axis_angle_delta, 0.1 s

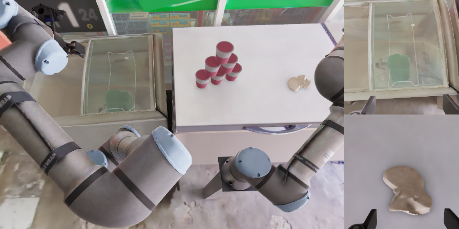R 515 -835 107, 1 61 -79, 100 -1 0, 88. L 375 374 412, 46 0 -89, 0 -100 0, 88. Camera -180 -9 938, 48 1 -88, -2 -100 -2

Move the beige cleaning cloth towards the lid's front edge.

right position: 0.2 1.6 -1.5; rotation: 0.88 0.11 0.47 3.4
